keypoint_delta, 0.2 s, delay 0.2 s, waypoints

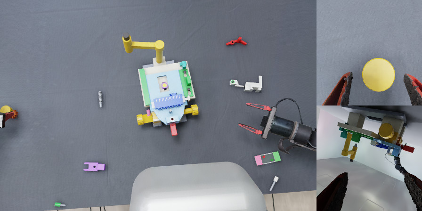R 293 890 207, -90 20 38, -31 30 -90, 63. L -556 963 234, 10 87 49, 98 0 -21, 61. Camera 1035, 0 97 26, 100 0 0

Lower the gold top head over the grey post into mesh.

R501499501500500503498504494 L502504503506500498498500503
